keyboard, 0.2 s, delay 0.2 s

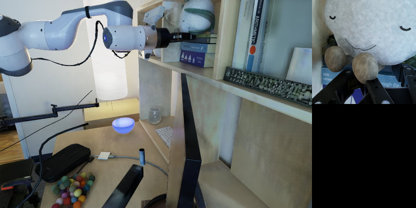R 141 13 834, 90 -1 44, 44 -9 -89, 40. Camera 611, 0 35 94, 100 0 0

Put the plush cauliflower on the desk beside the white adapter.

-
